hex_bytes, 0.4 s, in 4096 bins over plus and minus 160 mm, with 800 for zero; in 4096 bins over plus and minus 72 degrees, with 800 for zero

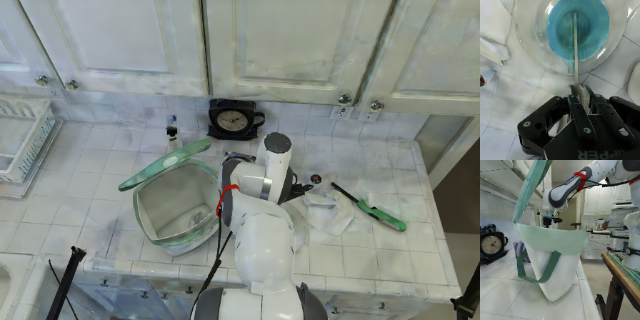R 71 1020 597, -6 99 16, -92 0 -38, 20. Camera 1136, 0 81 58, 100 0 0

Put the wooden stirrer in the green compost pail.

7FC8008008087FF7FEFE8
